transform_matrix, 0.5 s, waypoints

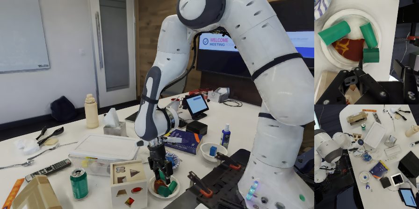R 337 112 83, -34 2 -94, -94 6 34, 67. Camera -98 565 661, 69 -64 -34, -67 -74 2
matrix: -0.063 -0.938 -0.340 0.337 -0.998 0.062 0.015 0.112 0.006 0.341 -0.940 0.083; gripper: 0.067

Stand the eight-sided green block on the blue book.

matrix: -0.042 -0.944 -0.329 0.343 -0.999 0.041 0.013 0.112 0.001 0.329 -0.944 0.081; gripper: 0.066
